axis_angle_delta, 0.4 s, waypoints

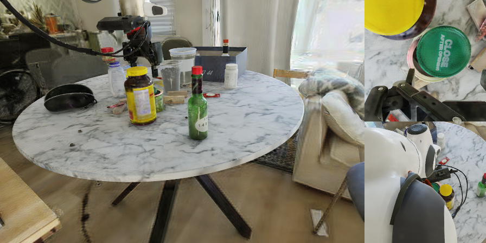R 549 -138 111, 0 0 -100, -3 100 0, 88. Camera 85 -659 280, 70 56 -44, 61 -79 -5

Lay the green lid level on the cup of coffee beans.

position: 0.0 0.1 -4.6; rotation: -0.70 -0.57 -0.43 0.2
